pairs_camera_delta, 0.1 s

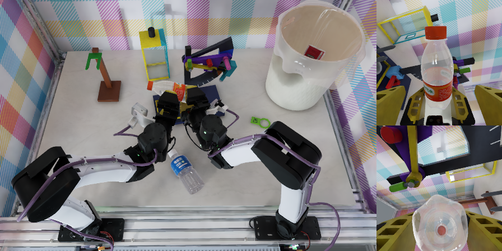R -6 -103 916, -38 -84 39, -25 50 83, 53. L -63 -72 879, 13 -84 53, 23 -50 -84, 90. Camera 948, -1 -50 -87

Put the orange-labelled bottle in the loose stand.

R: position x=+1 y=+1 z=+1 rotation rx=-0.2 ry=+0.4 rz=+0.0 grip=-7 | L: position x=+1 y=+1 z=+1 rotation rx=-0.5 ry=-0.6 rz=+0.4 grip=+1
